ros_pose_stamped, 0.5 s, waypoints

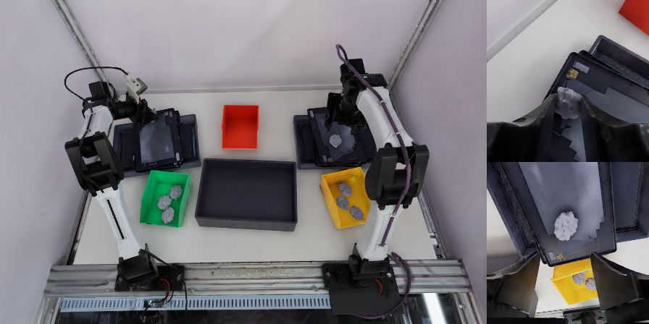R 425 -291 162, 35 -7 -93, -18 -98 1, 68. L 562 359 98, 57 -67 -47, -75 -66 2, 32. Camera -174 -1 953, 52 3 -85, -1 -100 -3
right_pose: {position: {x: 0.4250, y: -0.2909, z: 0.1619}, orientation: {x: 0.979, y: -0.087, z: 0.182, w: 0.020}}
right_gripper: {position: 0.0683}
left_pose: {position: {x: 0.5625, y: 0.3586, z: 0.0985}, orientation: {x: 0.783, y: -0.349, z: 0.465, w: 0.222}}
left_gripper: {position: 0.0322}

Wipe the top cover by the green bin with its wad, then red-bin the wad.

right_gripper: {position: 0.0678}
left_pose: {position: {x: 0.5164, y: 0.3509, z: 0.0965}, orientation: {x: 0.800, y: -0.340, z: 0.451, w: 0.202}}
left_gripper: {position: 0.0121}
